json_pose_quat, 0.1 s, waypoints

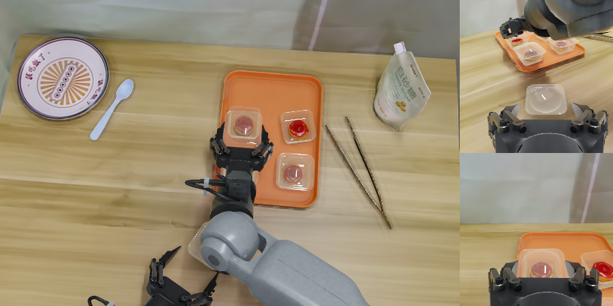R 573 -42 55, 86 -3 -51, -3 -100 1, 78. L 296 31 47, 71 -42 -56, -51 -86 1, 89. Camera 154 -38 1223, 30 2 -96, 5 -100 0
{"right": {"position": [0.573, -0.042, 0.055], "rotation": [0.011, 0.869, -0.009, 0.495], "gripper": 0.078}, "left": {"position": [0.296, 0.031, 0.047], "rotation": [0.126, 0.853, -0.231, 0.451], "gripper": 0.089}}

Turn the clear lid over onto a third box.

{"right": {"position": [0.597, -0.044, 0.034], "rotation": [0.009, 0.866, -0.014, 0.499], "gripper": 0.076}, "left": {"position": [0.333, 0.009, 0.019], "rotation": [0.128, 0.847, -0.228, 0.463], "gripper": 0.084}}
